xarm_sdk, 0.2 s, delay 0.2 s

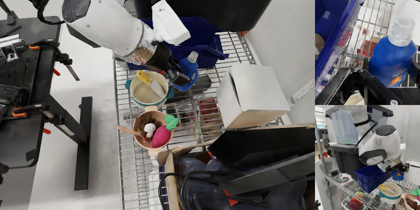R 784 -54 120, 63 10 -77, 31 -94 14, 62. Camera 689 -403 611, 2 45 -89, 100 -6 0
arm.set_servo_cartesian([783.6, -53.7, 120.4, 169.9, -38.7, 24.5])
arm.set_gripper_position(596)

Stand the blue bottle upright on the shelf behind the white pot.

arm.set_servo_cartesian([822.3, -57.4, 100.2, 173.4, -47.0, 13.9])
arm.set_gripper_position(217)
